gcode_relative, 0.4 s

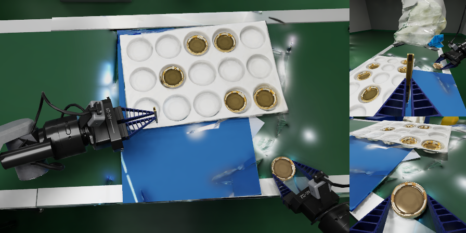R 285 -326 9, 76 49 -42, 54 -84 -1, 67. L 385 32 185, 29 -96 -7, -96 -29 1, 10. Camera 163 -17 879, 30 -1 -95, 0 -100 1

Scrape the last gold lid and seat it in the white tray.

T1 G91 G1 X11.3 Y43.2 Z36.0 A-0.3 B-0.3 C1.8 S25.4
T2 G91 G1 X0.0 Y0.0 Z0.0 A0.0 B0.0 C0.0 S0.0
